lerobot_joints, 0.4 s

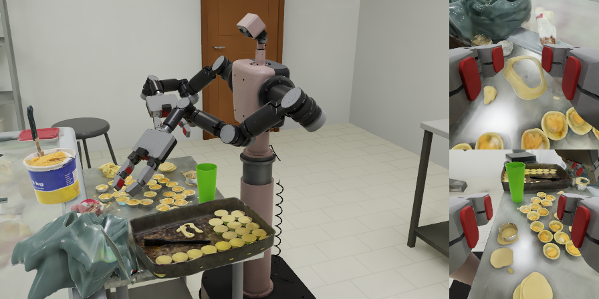R joints -52 55 -135 85 -70 64 -73, 370 -61 202, -2 91 -41, 100 1 -3, 105. L joints -132 -123 148 -52 32 101 -86, 643 264 122, 67 42 -61, 51 -86 -4, 58. Torso joints 88. Base. Camera 818 1848 845, -31 -89 -34, -94 33 0
{"right_j1.pos": -51.6, "right_j2.pos": 54.7, "right_j3.pos": -134.8, "right_j4.pos": 85.0, "right_j5.pos": -69.5, "right_j6.pos": 64.4, "right_j7.pos": -72.8, "right_grip.pos": 99, "left_j1.pos": -132.5, "left_j2.pos": -122.6, "left_j3.pos": 148.4, "left_j4.pos": -52.0, "left_j5.pos": 31.6, "left_j6.pos": 101.4, "left_j7.pos": -86.3, "left_grip.pos": 55, "t1.pos": 87.5, "forward.pos": 0.0, "left.pos": 0.0, "turn_left.pos": 0.0}

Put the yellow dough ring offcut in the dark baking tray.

{"right_j1.pos": -51.6, "right_j2.pos": 54.7, "right_j3.pos": -134.8, "right_j4.pos": 85.0, "right_j5.pos": -69.5, "right_j6.pos": 64.5, "right_j7.pos": -72.8, "right_grip.pos": 100, "left_j1.pos": -131.6, "left_j2.pos": -120.3, "left_j3.pos": 149.4, "left_j4.pos": -55.7, "left_j5.pos": 31.4, "left_j6.pos": 103.5, "left_j7.pos": -86.8, "left_grip.pos": 54, "t1.pos": 87.5, "forward.pos": 0.0, "left.pos": 0.0, "turn_left.pos": -0.1}
